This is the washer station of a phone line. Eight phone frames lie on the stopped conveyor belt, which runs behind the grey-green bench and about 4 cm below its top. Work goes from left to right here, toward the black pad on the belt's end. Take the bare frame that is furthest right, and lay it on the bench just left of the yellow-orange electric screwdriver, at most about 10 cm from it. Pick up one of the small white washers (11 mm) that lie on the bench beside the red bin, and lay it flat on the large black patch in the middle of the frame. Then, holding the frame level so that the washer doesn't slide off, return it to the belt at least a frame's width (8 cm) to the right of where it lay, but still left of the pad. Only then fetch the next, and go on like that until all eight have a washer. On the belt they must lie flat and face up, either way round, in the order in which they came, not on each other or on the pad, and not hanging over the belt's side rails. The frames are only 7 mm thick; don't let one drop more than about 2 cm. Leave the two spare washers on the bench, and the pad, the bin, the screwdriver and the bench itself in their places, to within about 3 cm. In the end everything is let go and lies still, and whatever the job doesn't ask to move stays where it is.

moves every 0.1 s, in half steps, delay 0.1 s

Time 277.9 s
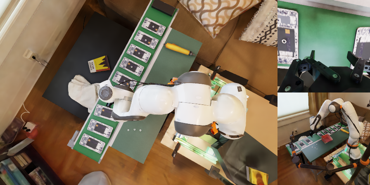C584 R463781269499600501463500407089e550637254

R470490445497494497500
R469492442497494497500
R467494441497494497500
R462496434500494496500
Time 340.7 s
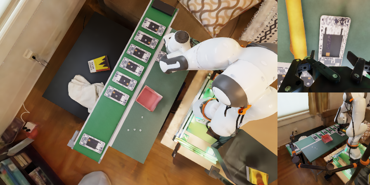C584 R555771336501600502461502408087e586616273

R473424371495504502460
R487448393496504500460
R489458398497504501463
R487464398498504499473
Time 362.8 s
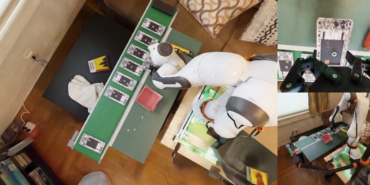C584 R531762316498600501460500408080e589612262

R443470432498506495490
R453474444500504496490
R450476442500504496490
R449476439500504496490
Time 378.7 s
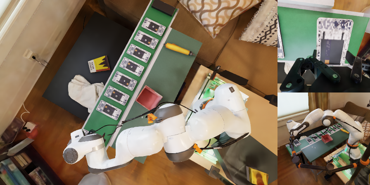C584 R430770202498600501458500409080e539659228

R608464567498498495490
R596466555
R597464557497498497490
R599466558
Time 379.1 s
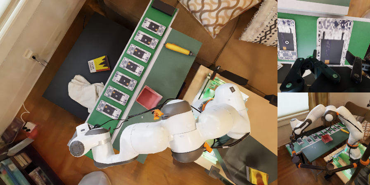C584 R437767210499600502458501409080e543649231

R604466565
R593470551497496497490
R596470555497496497490
R598470555497496497490
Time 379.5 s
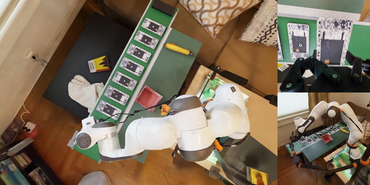C584 R446764220499600502458501409080e549639235

R603472562
R590474550
R593474551
R595474552
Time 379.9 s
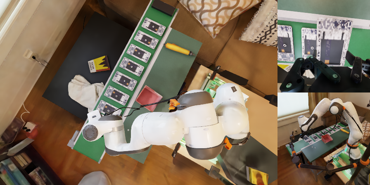C584 R454762228500600502458502409080e554632238

R602476560
R590478548
R592478549
R594478549494498499490
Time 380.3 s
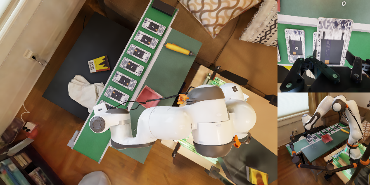C584 R462760237500600502458502409080e560627241

R601478557494498499490
R589480545
R590480548
R592480549
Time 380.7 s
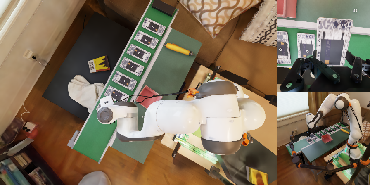C584 R470759246501600502458502409080e565622245

R599482554
R587484542
R589484545
R591484546
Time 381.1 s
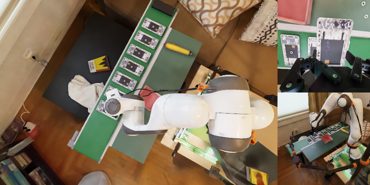C584 R479758255501600501458502409080e570619247

R596486555
R584486543
R586486543
R589486545
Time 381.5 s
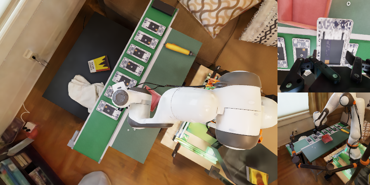C584 R487757264501600501458502409080e575616250

R596488550
R584490538
R585490541
R587490542
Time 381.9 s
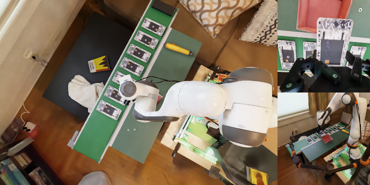C584 R495757273501600501458502409080e580614252

R591492550
R580492536
R581492539
R583494540
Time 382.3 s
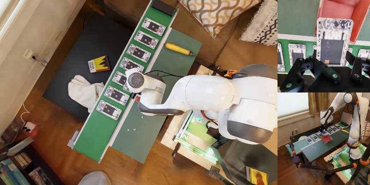C584 R503757282501600501458502409080e585612254

R590496548
R578496536
R580496536
R582496537
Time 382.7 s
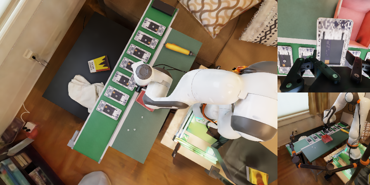C584 R512757291501600501458501409080e588611256

R588498544
R575498532
R576500535
R578502536498494504490
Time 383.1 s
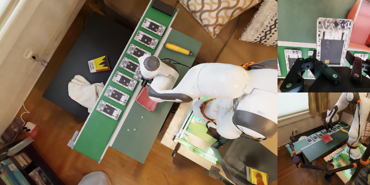C584 R519757299501600500457501409080e591610257

R583504544499494502490
R574502531
R573504533
R575506534
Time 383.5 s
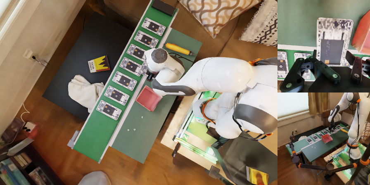C584 R528759309501600501458501409080e593610259

R580510541
R570508530
R569514531
R568518533
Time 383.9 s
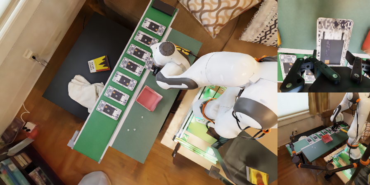C584 R537759317501600501458501409080e594610262

R574526540
R562524528
R563532531
R562538533
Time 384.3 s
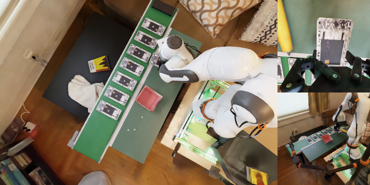C584 R545762325501600501459501409080e594611264

R565544541
R554538531
R542548524
R527554512
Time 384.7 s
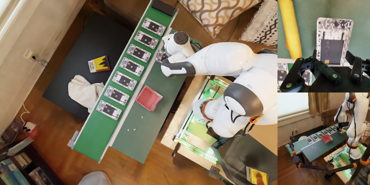C584 R553766332501600501459501409080e590613268

R519558506
R517556501
R513550500
R512542499
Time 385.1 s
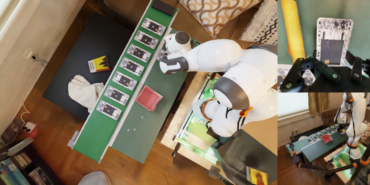C584 R556773335501600501459501409080e585616273

R509530495
R506526492
R503522488
R501518487
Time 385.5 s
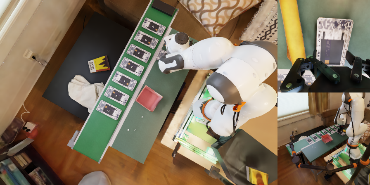C584 R557778336502600501459501409080e581619277

R502516486
R504516486
R504514486
R504512486
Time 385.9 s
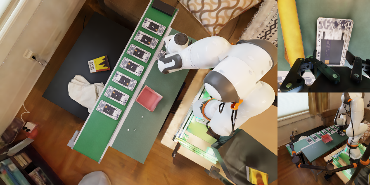C584 R557780336502600501459501409080e580620278

R504508486
R504506486
R504506486
R504506486
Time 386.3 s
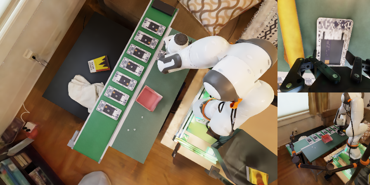C584 R557781336501600501459501409080e580621279

R504504486
R504504486
R504504486
R504504486
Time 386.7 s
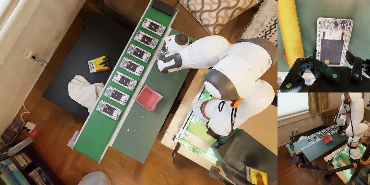C584 R557781336501600501459501409080e580621280

R501502487497498501514
R496500489497498501509
R496494489497498501510
R496486489
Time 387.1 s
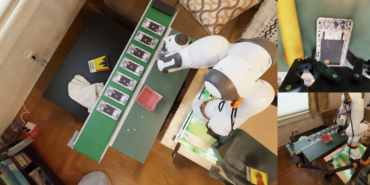C584 R557781336500600500460500409087e580621280

R498476490
R498468490
R504452486
R510438483
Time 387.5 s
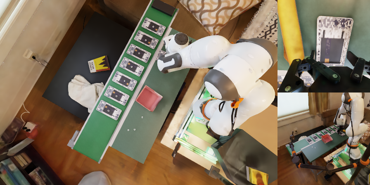C584 R556780337500600501460501408089e581620279

R498412455
R486390424
R475394396497502501460
R468408378497504503460
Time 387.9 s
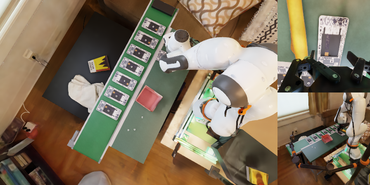C584 R554771336501600502461502408087e586616273

R470428372495504502460
R487452398496504500460
R489462403496502500463
R487468404496502498473
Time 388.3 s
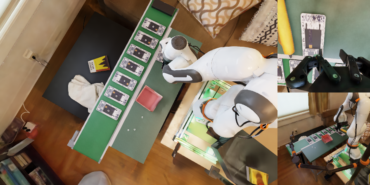C584 R548762324500600502461501408054e597610264

R478468393496502498484
R484474409496502498494
R481474406
R482474404
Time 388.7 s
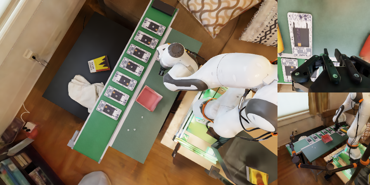C584 R543758313499600501460501408027e602608259

R480474394
R488478411
R488480411
R489482409
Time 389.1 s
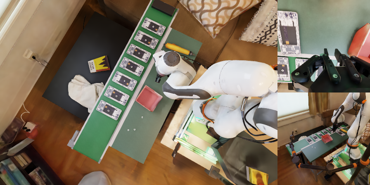C584 R537756302499600500460500408027e605608255

R484482400
R492484417
R491486414
R490486412
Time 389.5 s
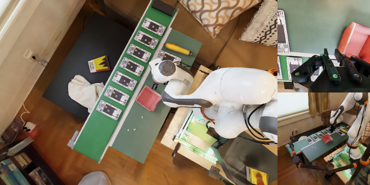C584 R533754293499600500461500408027e607607253

R484486400
R492488417
R491490414
R489490414
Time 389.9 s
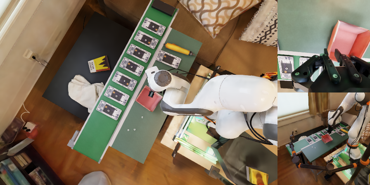C584 R528753282499600501461500408027e607607250

R482492404
R489492423
R485492421
R482494419498504495500
